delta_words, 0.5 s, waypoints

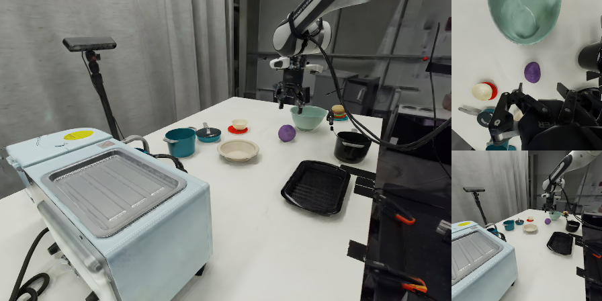R 254 295 892, 3 100 0, 61 -2 -79, 88. Camera 427, -1 47 89, 100 2 0

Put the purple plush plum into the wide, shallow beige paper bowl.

R left 5 down 10 away 7 ccw 2 tipleft 2
